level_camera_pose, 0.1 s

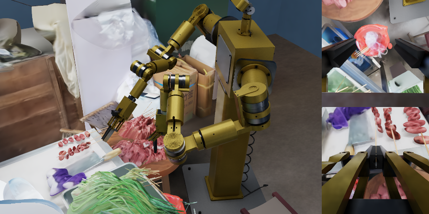R -270 1168 1438, -56 69 -46, -49 17 86, 0. L 20 1149 1313, 0 100 0, 100 0 -10, 77. Camera 1369, 0 56 83, 100 0 0
R433792609444569454451517586000 L505787578500600500600500490077

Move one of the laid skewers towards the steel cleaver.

R433793610444569455451517586000 L505787578500600500600500490078
